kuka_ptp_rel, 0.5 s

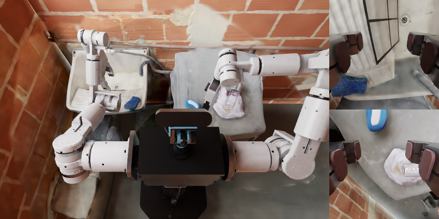R joints 40 78 -9 -105 -58 -84 -153, 384 -201 138, 12 -5 -99, 85 -52 13, 101. L joints -144 -95 97 -84 -4 132 -94, 605 438 30, 10 -2 -99, 98 -15 10, 102. Camera -199 45 1152, 47 1 -88, 0 -100 -1

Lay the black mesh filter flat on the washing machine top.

L: PTP_REL {A1 0.30, A2 -1.41, A3 -1.45, A4 1.58, A5 4.33, A6 -1.03, A7 -3.71}
